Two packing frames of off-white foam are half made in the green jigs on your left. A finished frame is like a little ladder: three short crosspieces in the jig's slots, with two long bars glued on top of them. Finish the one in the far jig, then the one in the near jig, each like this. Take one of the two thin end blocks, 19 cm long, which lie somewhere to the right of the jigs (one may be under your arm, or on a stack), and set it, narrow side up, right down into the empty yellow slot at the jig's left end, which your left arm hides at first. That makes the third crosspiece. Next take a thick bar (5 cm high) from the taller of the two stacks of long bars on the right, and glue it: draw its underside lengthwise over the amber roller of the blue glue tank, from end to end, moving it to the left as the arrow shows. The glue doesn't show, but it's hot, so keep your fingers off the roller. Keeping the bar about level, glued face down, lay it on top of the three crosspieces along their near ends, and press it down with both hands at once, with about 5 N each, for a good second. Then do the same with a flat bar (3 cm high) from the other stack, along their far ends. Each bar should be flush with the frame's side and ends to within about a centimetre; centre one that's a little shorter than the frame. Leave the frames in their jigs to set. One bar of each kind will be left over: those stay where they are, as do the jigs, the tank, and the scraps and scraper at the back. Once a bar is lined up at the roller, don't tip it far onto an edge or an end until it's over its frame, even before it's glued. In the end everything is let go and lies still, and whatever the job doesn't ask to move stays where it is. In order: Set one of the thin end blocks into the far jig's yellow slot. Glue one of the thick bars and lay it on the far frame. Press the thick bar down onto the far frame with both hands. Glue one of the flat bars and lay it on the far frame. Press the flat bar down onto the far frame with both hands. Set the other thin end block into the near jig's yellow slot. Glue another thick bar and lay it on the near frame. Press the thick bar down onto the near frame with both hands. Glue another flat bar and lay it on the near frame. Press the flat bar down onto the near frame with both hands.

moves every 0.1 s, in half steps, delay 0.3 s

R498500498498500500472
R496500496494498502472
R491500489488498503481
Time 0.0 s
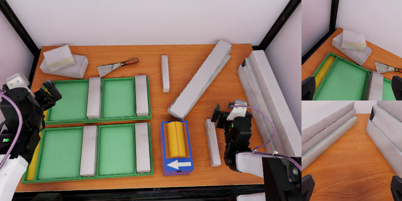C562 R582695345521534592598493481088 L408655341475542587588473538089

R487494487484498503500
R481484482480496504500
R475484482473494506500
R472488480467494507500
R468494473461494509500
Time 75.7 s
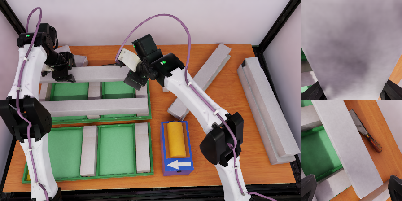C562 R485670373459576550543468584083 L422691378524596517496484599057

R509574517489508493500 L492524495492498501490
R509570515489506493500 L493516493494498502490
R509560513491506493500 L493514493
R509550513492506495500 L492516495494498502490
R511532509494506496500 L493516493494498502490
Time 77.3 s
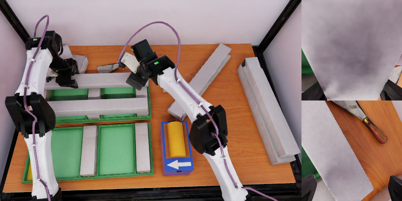C562 R487689382469582549547469582083 L422701378524597508496493600057

R498504496 L498504496
R498502496 L498504496
R500502498 L500504496
R500502496 L500504496
R498502496 L500504496
L500504496
L500504496
L500504498
L500504496
L500504498498500500527
L500504498498500500527
L500504498500500500522
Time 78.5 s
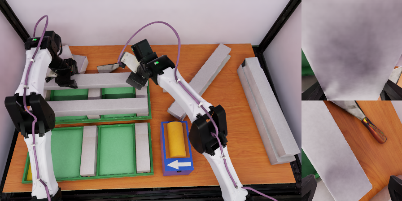C562 R487689382469582549548469582083 L421701377524597508495493600057

hold
L502496506
L503482516508500499500
L503478518510500499500
L503466518514500499500
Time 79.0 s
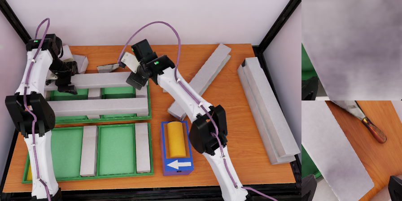C562 R487689382469582549548469582083 L420704375524597502495499600083

L503460512512502499500
L493446509516502499500
L485426507520500500500
L463418507526500502500
L443414505532502503500
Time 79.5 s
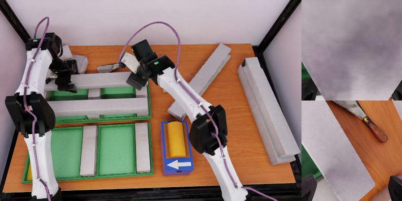C562 R487689382469582548548469582083 L420703376523597505495496600083

L442424503530504502500
L447438506528506502500
L473456510522506502500
L497466508516508499500
L511468507512508499500
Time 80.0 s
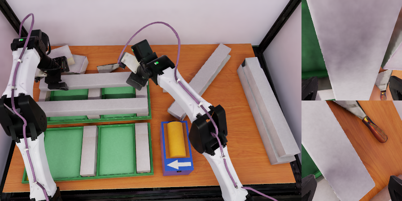C562 R487690382469582548548469582083 L411695376522597514492487599083

L511464507512508499500
L514464505512508499500
L514464505512508499500
L512466505510506499500
L508472503508504499500
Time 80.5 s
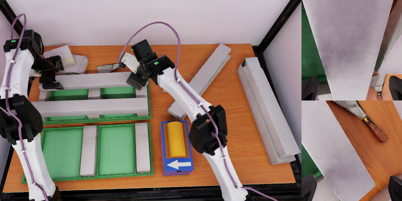C562 R487690382469582548548469582083 L408695376521596517493484598083

L506488502
L506500502
L504506500
L504508500
L502508500
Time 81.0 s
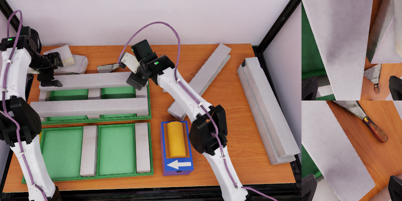C562 R487690382469582548548469582083 L408690377522595522495479598083

L502508500
L502508498
L502508498
L500506498
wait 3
R500504500498500500460 L498506500498500500460
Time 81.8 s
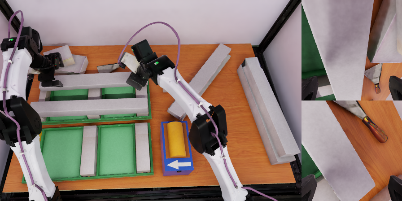C562 R487690382469582548548469582083 L409690377522595522495479598083

R500508502498500498460 L498510500500500500460
R500514500498500498460 L498514502500500500460
R498516502498500498465 L498518500498500500465
R498518504498500500470 L498514502500500500470
R500524506498500498486 L498514504500500500485
R500530504 L498520502
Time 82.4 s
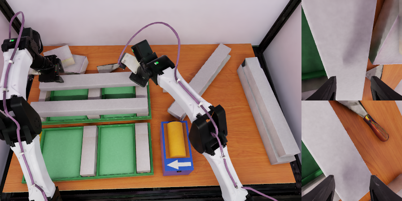C562 R487690382470583548548470583032 L409692377522595521495479598032

R498536504496500498500 L498520500
R498544502494500496500 L498528498
R498544504494500496500 L498528498498500500500
R500554500490500495500 L498526498498500502500
R504560496489500493500 L496528494496500502500
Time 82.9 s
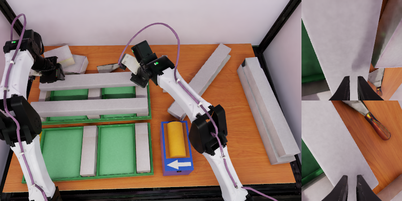C562 R488691381470583547547470583009 L409695377523595520495480598008

R507566489487500491500 L497540488490498501500
R509574483483500489500 L497552482486498501500
R514590477479500486500 L496560478482498501500
R520606472475500484500 L496568474478498500500
R518606471475500484500 L496568474478498500500
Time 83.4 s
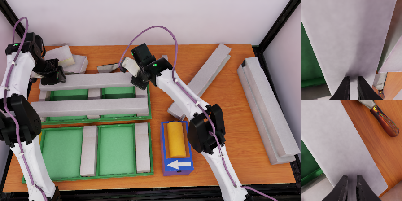C562 R488696381472585544547472584009 L409697376523595520495480598008

R519604469475500484500 L496566474478498500500
R519604469475500484500 L496566474478498500500
R519604469475500484500 L496566474478498500500
R520604472475500484500 L496566474478498500500
R520604472475500484500 L496566474478498500500
R520600472475500484500 L496566474478498500500
R518600471475500484500 L498564474478498500500
R518598471475500484500 L498564474478498500500
R516598471477500484500 L498564474478498500500
R516598473477500486500 L498564474478498500500
R516598473477500486500 L498564474478500500500
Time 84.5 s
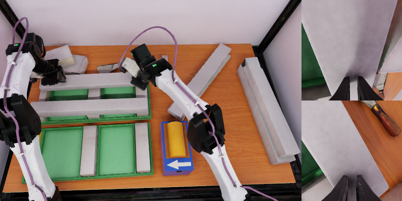C562 R488697381472586544547472584009 L409697376523595520495480598008

R520598474477500484500 L498564474478498500500
R519600469475500484500 L498564474478498500500
R518600471475500484500 L498564474478498500500
R518598471475500484500 L498564474478498500500
R514580479481500488500 L498564474478498500500
R509562485487500491500 L498564474478498500500
R504538494492500495500 L498562476480500500500
R500516500498500500500 L498560476480498500500
R498492504504500502500 L499538486488500499500
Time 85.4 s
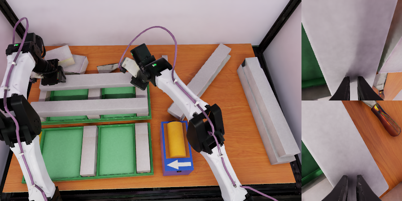C562 R488697381473586544547472584009 L409697376523595520495480598008

R493468507508500505500 L498518496494500500500
R493452507509500507500 L498494500502500500500
R493436509513500509500 L498470504508500501500
R495438510513500509500 L498454506512500503500
R493440509513500509500 L497438508516500503500
R493442509511500509500 L497440508516500503500
R493442509511500509500 L497444508514500503500
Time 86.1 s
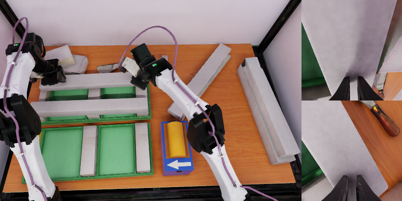C562 R488696381472585544547472584009 L409697376523595521495480598008

R493442509511500509500 L498446506514500503500
R493442509511500509500 L498452506512500503500
R491444509511500507500 L498454506512500503500
R493446509511500507500 L498454506512500503500
R493452509509500507500 L498456506512500503500
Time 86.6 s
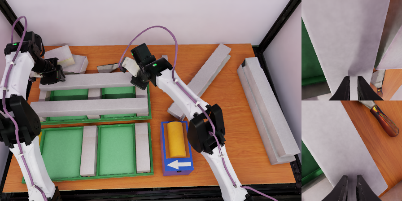C562 R488696381472585544547472584009 L409695376522595522495479598008

R495464508508500505500 L498468506510500503500
R496478506506500504500 L498486506
R498498502 L498502504
R500508500 L498512504
R500514500 L498512502
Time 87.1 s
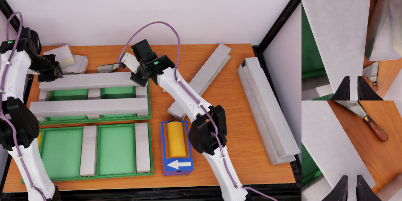C562 R487689382470582548548469582009 L409689377521594527496473596008

R500516500 L498512502
R500516500 L498512500
R500512500 L500512500
R500508500 L500512498
R500508500 L500512498
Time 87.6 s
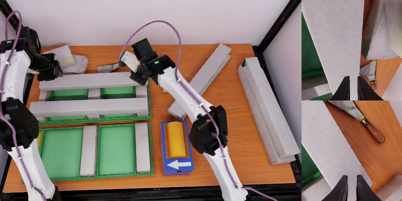C562 R487688382469581549548469582009 L409688377521593529496472596008

R500508498 L500512498
R500508498 L500510498
R500506500 L500510498
L500510498
L500510498
L500510498
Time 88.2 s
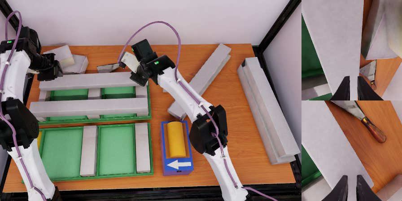C562 R487689382469582549548469582009 L409688377521593529496472596008

L500508500
L500504500
hold
hold
L500496500
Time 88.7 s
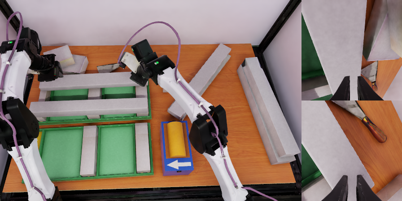C562 R487689382469582549548469582009 L409689377521594528496473596008

R502506498 L500496500
R502510498
R502510498 L500496500
R502510496
R502490496500500500540 L500476500504500500500
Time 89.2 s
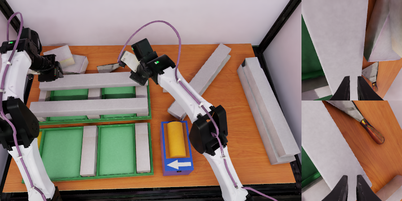C562 R487688383469581550548469582009 L409690377521594527496473596008

R502470496504500502540 L500458500510500501500
R512450497505510506538 L507438493516504503500
R524432496505518510513 L513418485522510506500
R546434496501538516508 L529412466527522510500
R564436499498552520500 L542408455533534513500
R580454504494568522500 L561420437537550515500
